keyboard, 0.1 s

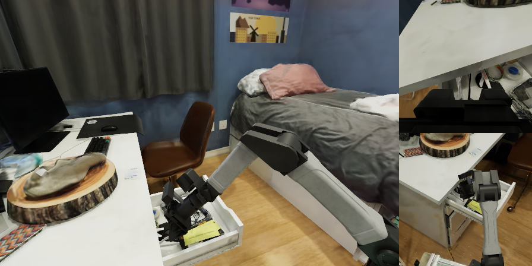R -103 581 473, -75 64 -18, -9 17 98, 15. Camera 497, -1 39 92, 100 2 0

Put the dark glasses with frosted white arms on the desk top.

> d13 r3 w1 x15
